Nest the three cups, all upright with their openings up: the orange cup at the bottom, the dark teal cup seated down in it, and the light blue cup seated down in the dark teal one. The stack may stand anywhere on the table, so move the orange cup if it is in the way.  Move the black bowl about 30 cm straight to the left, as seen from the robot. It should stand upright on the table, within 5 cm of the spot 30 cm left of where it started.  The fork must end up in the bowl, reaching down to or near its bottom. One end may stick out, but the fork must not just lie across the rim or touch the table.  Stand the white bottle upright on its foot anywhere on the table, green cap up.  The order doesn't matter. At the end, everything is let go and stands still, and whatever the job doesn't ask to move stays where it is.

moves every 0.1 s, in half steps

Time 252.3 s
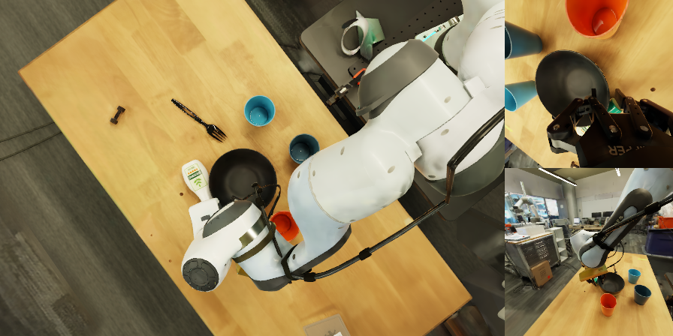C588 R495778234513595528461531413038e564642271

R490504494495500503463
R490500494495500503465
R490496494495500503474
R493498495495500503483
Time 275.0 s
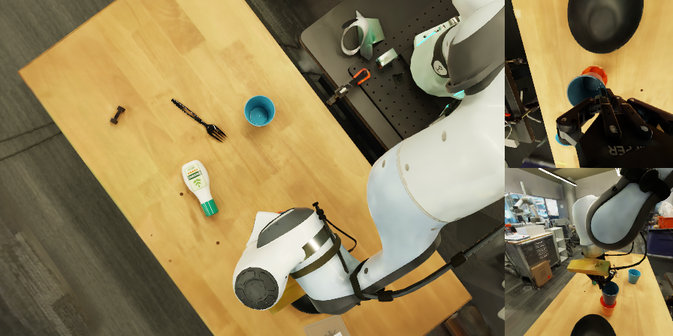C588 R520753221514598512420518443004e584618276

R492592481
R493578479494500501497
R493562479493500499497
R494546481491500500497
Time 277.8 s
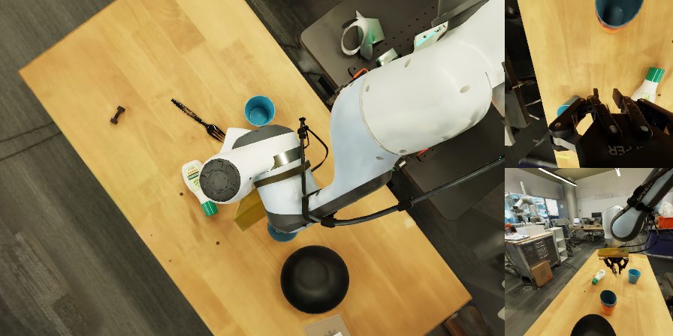C588 R505759260514599509419517444031e577614288

R493490604
R496488605
R498488601
R506488574
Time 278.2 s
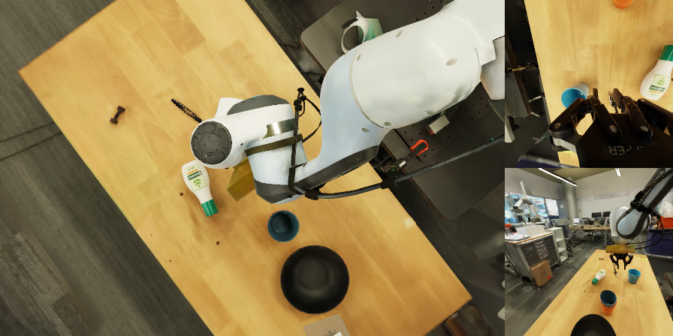C588 R502759275514599509419517443032e576613292

R510488565
R513490557
R514490554
R514490551
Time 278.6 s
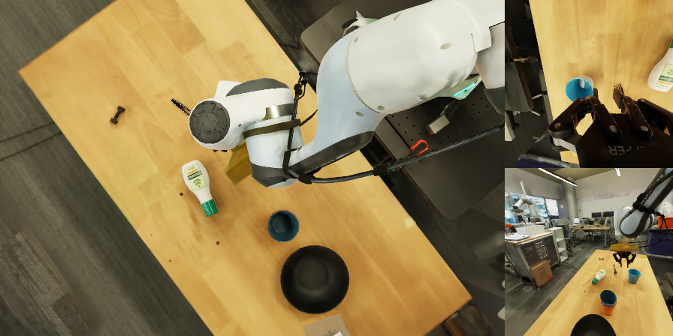C588 R501759282514599509419517443032e575613295

R514496542
R516500534
R517502527
R517504523
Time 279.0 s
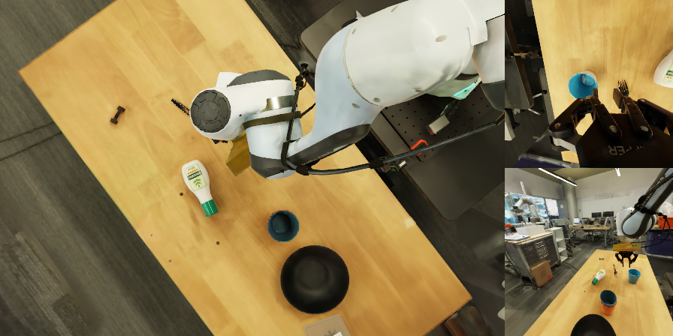C588 R501760286514599509419516443032e574612296

R516506521
R514508522
R513508520
R511506517
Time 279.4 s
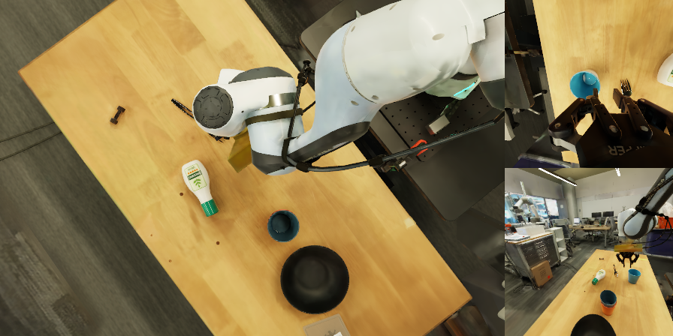C588 R502761288514599509420516443032e574613296

R511504512
R510502510
R511502508
R508502507
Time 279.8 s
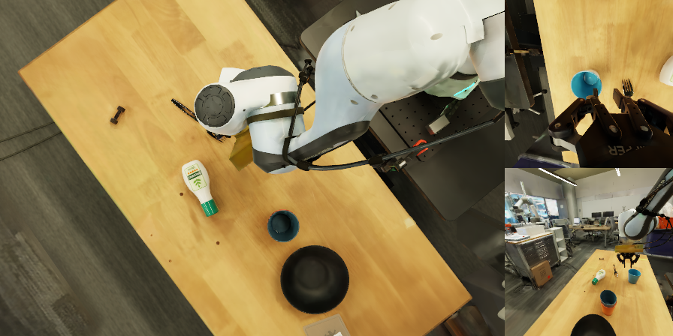C588 R503762289514599509420516443032e574613296

R507498505
R505496504
R501494502
R501494502
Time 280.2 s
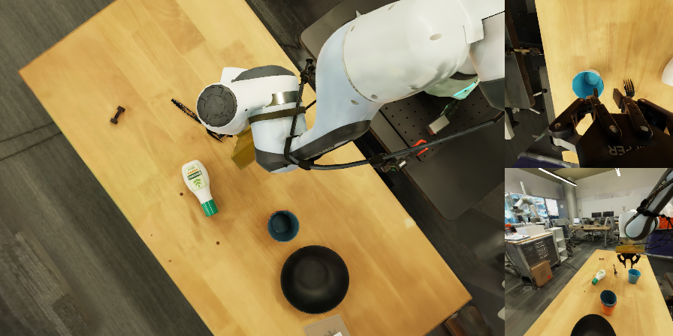C588 R503763289514599509420517442032e574613296

R500494500
R502494499
R502496499
hold
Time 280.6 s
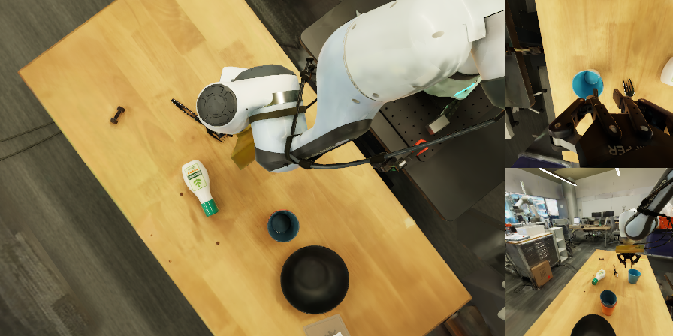C588 R503762289513599509420516442032e574612296

hold
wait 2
R500518500
R500534500
R501554502
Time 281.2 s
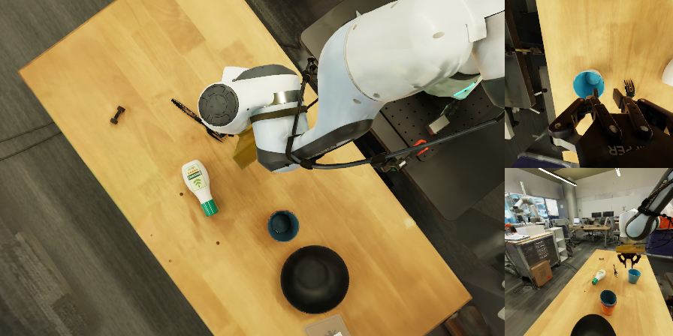C588 R504763290513599510420517442032e574613296

R501572502
R502574499
R499568498
R496550497
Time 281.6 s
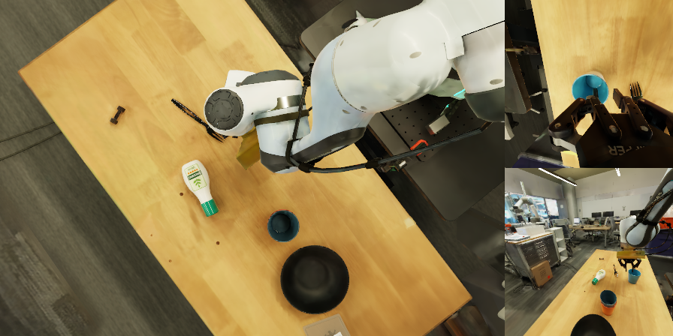C588 R505770291513598511420517442032e571616294

R493534495
R489522492496502500469
R488518491496502500469
R488512491496502500471
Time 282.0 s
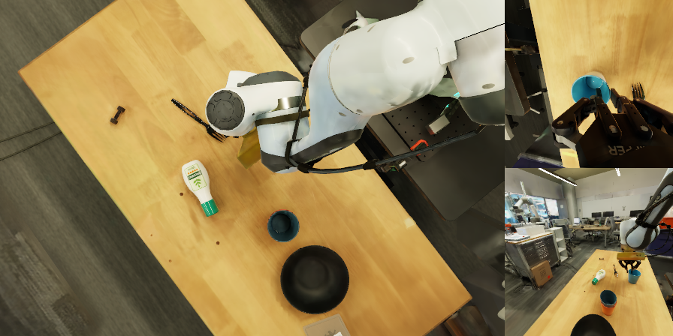C588 R506772291513598512420517442020e570617293

R488508491496502500480
R489508492497502499489
R490508494
R492490493
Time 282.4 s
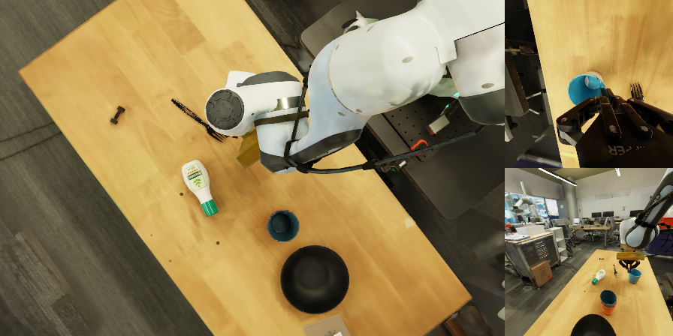C588 R505772291513599511420517443004e570617293

R492472493
R499456473
R507444455
R516438434
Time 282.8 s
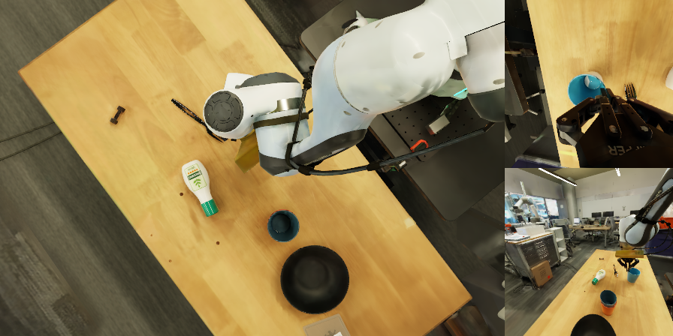C588 R504767287512599509420515442004e573615293

R521438422
R524440419
R523444421
R522446424
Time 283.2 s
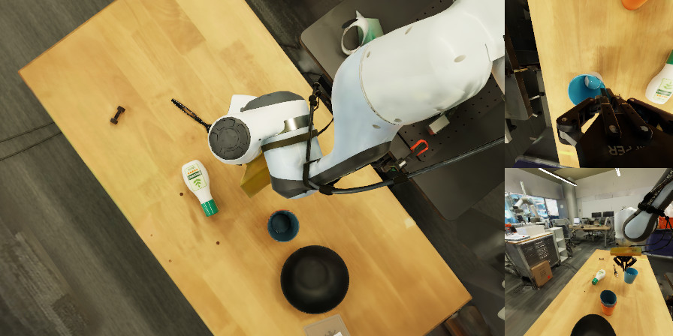C588 R507760273512599508420514441004e578611293

R520448425504502495497
R518448424504504495497
R519450421503504496497
R518450420
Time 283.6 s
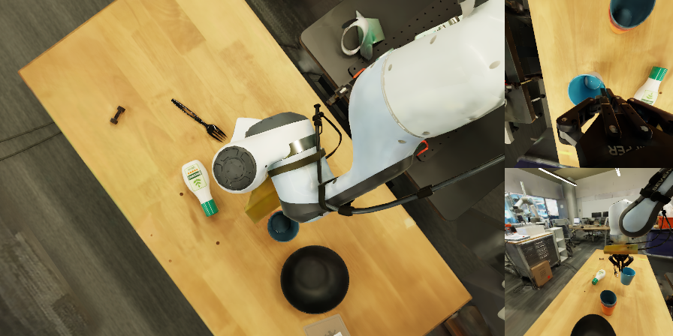C588 R510754263512599508420515441004e582609292

R519452419
R521454418505502497497
R521456418505502497497
R520460416505502497497
